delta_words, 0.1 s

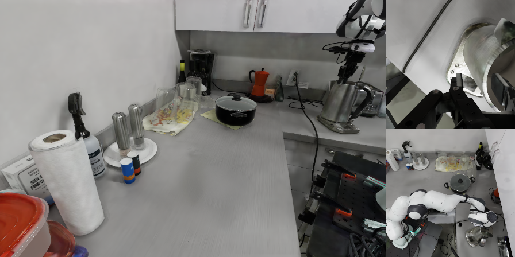R 819 249 1022, -7 100 5, 89 4 46, 41. Camera 501, 1 47 88, 100 -2 0

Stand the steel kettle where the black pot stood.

R right 4 down 16 away 8 tipaway 0 close 1
